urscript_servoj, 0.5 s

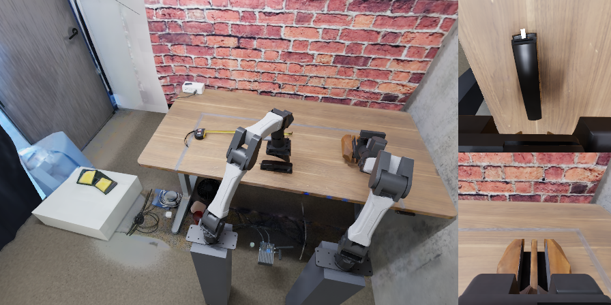R joints -14 109 59 31 -10 -6, 517 -352 90, 95 -5 -32, -4 -100 4, 8. L joints -27 129 118 -72 9 -112, 402 -25 97, 4 -20 -98, 99 -9 5, 36. Camera -404 101 946, 67 13 -73, 19 -98 0
servoj([-0.2425, 1.9070, 1.0327, 0.5498, -0.1770, -0.1025]) # right
rq_move(228) # right
servoj([-0.4641, 2.2526, 2.0634, -1.2599, 0.1576, -1.9533]) # left
rq_move(131) # left

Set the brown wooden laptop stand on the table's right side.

servoj([-0.2585, 1.9968, 1.0402, 0.5758, -0.2188, -0.1099]) # right
rq_move(255) # right
servoj([-0.4744, 2.2781, 2.0951, -1.2586, 0.1665, -1.9729]) # left
rq_move(132) # left
